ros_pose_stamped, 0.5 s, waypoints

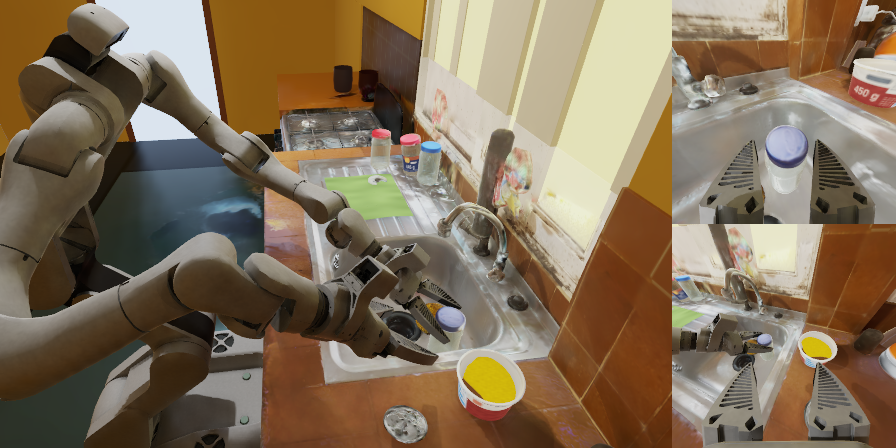R 526 -391 299, 70 29 -66, 38 -93 0, 110. L 694 -224 121, 68 -48 -56, -57 -82 0, 103. Camera 335 -846 858, 11 82 -56, 99 -14 0
right_pose: {position: {x: 0.5259, y: -0.3906, z: 0.2993}, orientation: {x: -0.894, y: -0.174, z: -0.406, w: 0.081}}
right_gripper: {position: 0.1096}
left_pose: {position: {x: 0.6940, y: -0.2237, z: 0.1210}, orientation: {x: 0.842, y: -0.263, z: 0.450, w: 0.142}}
left_gripper: {position: 0.1027}

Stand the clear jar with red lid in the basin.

right_pose: {position: {x: 0.5259, y: -0.3905, z: 0.2993}, orientation: {x: -0.894, y: -0.174, z: -0.405, w: 0.082}}
right_gripper: {position: 0.1107}
left_pose: {position: {x: 0.6462, y: -0.0714, z: 0.2025}, orientation: {x: 0.869, y: -0.234, z: 0.422, w: 0.113}}
left_gripper: {position: 0.1042}
